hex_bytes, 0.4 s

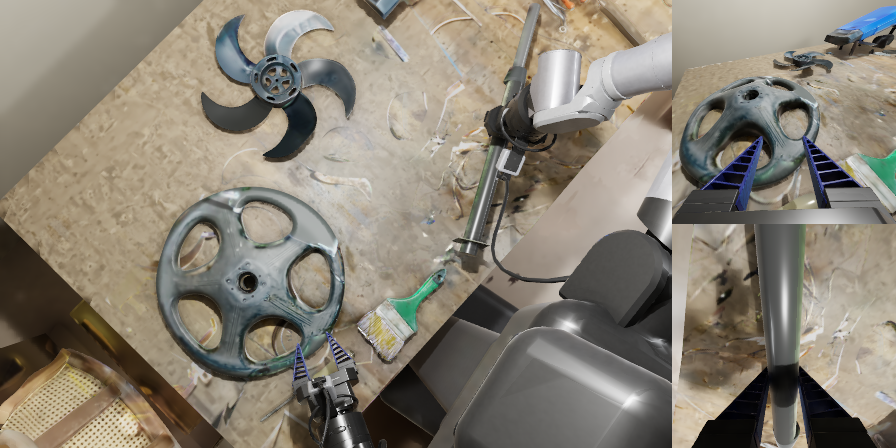R 353 1092 289, -2 100 -5, -96 0 29, 37. L -44 1041 -138, -32 40 86, 93 0 35, 60. Camera 1166, 0 100 9, 100 0 0

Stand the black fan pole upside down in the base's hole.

9FA9BB5D674196F8C5FFF7FF7FA80080080080066F
